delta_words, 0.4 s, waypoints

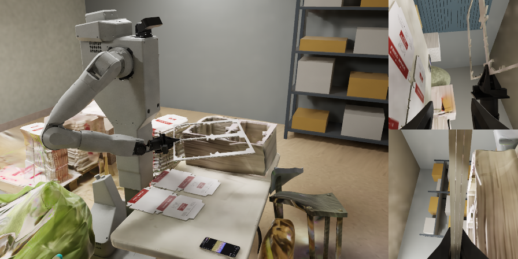R -91 721 1799, 96 -8 27, 8 100 1, 6. L -172 855 2018, 63 -10 -77, -11 -99 4, 40. Camera 997, 0 34 94, 100 0 0

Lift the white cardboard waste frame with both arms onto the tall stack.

R right 121 up 11 away 62 tipnear 1 ccw 29 tipleft 2 close 6 L left 24 down 86 near 19 tipaway 2 cw 4 tipleft 5 open 1
